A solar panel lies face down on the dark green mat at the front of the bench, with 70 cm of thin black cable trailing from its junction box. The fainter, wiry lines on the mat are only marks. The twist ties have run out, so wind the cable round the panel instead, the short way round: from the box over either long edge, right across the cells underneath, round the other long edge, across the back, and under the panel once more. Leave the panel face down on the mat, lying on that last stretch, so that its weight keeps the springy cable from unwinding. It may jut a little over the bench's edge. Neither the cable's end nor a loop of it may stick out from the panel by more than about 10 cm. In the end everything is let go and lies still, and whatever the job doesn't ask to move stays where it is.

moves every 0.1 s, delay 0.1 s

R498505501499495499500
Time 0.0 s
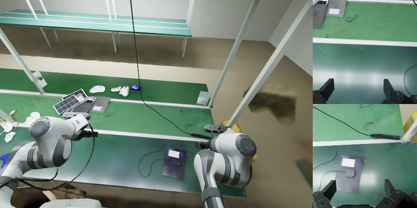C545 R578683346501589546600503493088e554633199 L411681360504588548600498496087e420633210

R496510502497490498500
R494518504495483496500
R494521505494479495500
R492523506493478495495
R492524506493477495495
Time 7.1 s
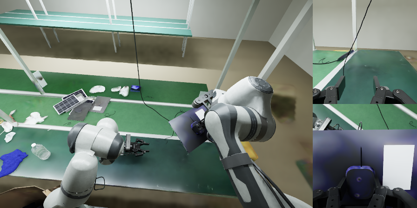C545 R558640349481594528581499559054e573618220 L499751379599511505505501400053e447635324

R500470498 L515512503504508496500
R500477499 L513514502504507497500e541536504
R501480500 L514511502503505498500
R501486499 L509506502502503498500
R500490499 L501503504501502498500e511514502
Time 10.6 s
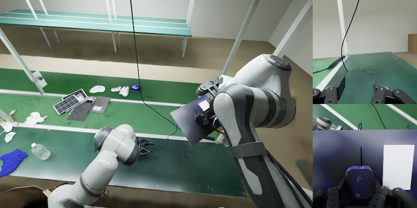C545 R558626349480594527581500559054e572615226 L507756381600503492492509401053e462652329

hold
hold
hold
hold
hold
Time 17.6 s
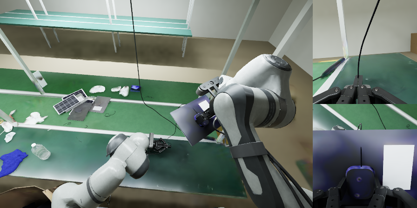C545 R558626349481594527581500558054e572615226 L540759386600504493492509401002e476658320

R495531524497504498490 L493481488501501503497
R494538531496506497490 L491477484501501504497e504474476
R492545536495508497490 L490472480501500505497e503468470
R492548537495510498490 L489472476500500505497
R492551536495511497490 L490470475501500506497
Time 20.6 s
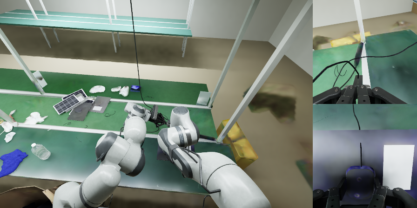C545 R540709354507600496599493492054e562608245 L533732419588547493487510401002e471645316

R502499528496500503490 L498556476475487499497
R503500532496500503490 L496553472475488499497
R504504539496500503490 L496545462475488501497
R504508541497500503490 L494539456475487502497
R503519540497500502490 L489525450475486504497e496479487
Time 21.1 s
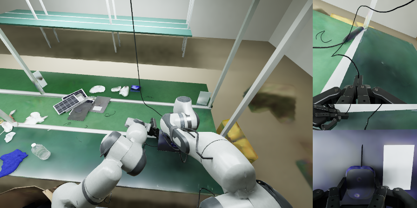C545 R541710369502600491600498493054e559607262 L531760405589544493510464407002e471650319

R503526538498500502490 L488516446475485504497e491471483
R503540534 L485507451477484503497
R504548531498500502490 L483505456478483502497
R503557523 L485507466480484502497
R502560520 L488507473482485501497
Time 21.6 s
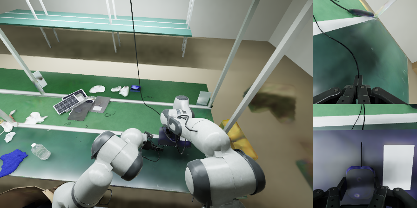C545 R543729387499599488600500493054e555612286 L524768380588547498536430438002e468638311

R501561513499500500490 L493510481482485505497
R500561508 L496514480481486508497
R500553495 L503513476482489514497
R499545485 L505513472484491516497
R499532472 L505509467486493516497e497486480
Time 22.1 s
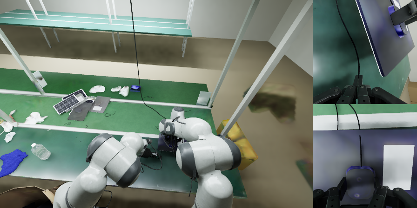C545 R543759389500599486600499493054e552621304 L521774367580560502558423475002e467633305

R498527468502500501490 L506506465487493514497e495487482
R498523467 L504504468489493512497
R498519469503500500490 L506503470490494510497
R499515475503501500490 L507503473492495508497
R499514478 L505502478493494507497
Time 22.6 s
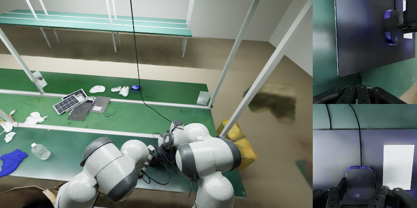C545 R542772374500599490600500493054e551620303 L525777350565576496576435498002e467627295

R500512481501500500490 L502501485495494505497
R499510486501500500490 L502501487496494505497
R500506492 L501501493497496503497
R501505493 L501500495498497502497
R501502497
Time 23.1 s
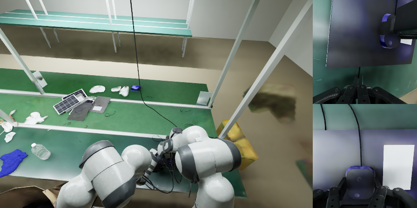C545 R541777367500600492600500492054e551619302 L526778343559581496580442510002e467626291

hold
hold
hold
hold
R500492504501500501490 L501494500503504500497
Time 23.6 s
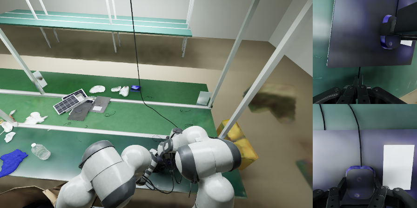C545 R541777367500600492600500492054e551619301 L526778343559581496581442511002e466625291

R501484508501500502490 L502488500506508499497
R501467516501500503490 L504477500509512497497
R502458520499500503490 L504473500510515497497
R502450530501500503490 L505469504508511497497
R503450534503500504490 L506469507505506498497
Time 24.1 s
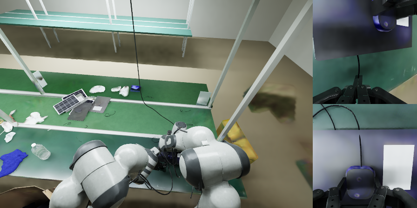C545 R542763374496600494600504492054e553615295 L528768344561579495579439488002e460621289

R503452534504500504490 L505463511502503498497
R503455529503500503490 L504457514501502499497
R502460522503500502490 L502447516504506498497
R501465515502500503490 L501444515507509498497
R502470507 L501441514509512497497
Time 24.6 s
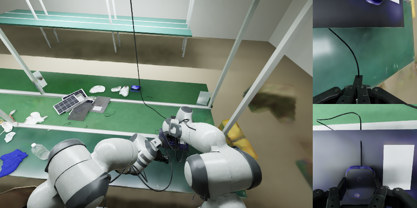C545 R543740389490600501599510493054e556612288 L531745351563577495574437476002e445613286

R501472504500500502490 L501441514511514497497
R500474500 L501441514513516496497
R500475497500500502490 L500441516515517495497
R501476493 L498448519517519494497
R501477491499500502490 L496456520518520494497
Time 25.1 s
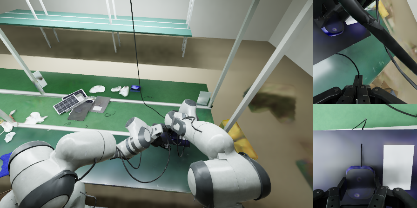C545 R543726390487599502599513493054e557610281 L532714359568573496557443441002e426608283

R500481486 L494473523519520494497
R499485483 L493483525520520493497
R499490478 L491498528520520493497
R498492476 L492505531520519492497
R498493475 L496508534521519494497
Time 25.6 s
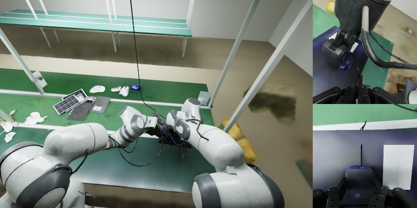C545 R542718382485599501599515493054e558608271 L528704371574567495524467409002e423608284

R499493475 L499506536521519495497
R499493473 L504499540521519497497
R499493472 L506495545522519497497
R498493470 L509495552521518499497
R498493468501501499490 L509497557520517499497e534522533
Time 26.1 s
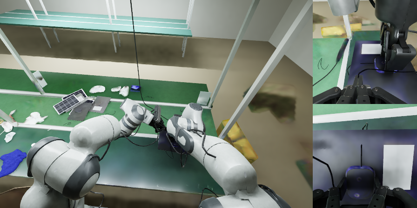C545 R541715369485599501599515493054e559607257 L528704391576564495488506401002e439613293

R498492467501500497490 L507510559514512499497e532528541
R498492468500500496490 L505520556508507497497
R498490475497500496490 L505539544499500495497
R499490482496500496490 L508550535492495494497
R500491494496500495490 L504558518487491493498
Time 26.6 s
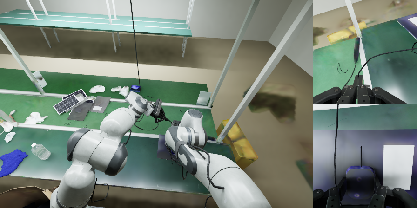C545 R540711354490599500599510493054e560609242 L530716417578562494477520405002e454627311

R501492502496500495490 L503557508484488493498
R502495513496500496490 L502557493481487493498
R503497522496500497490 L501557485480487493498
R503500530496500496490 L501554476479487493498e497515516
R503500533496501495490 L501551472478487493498e496514515
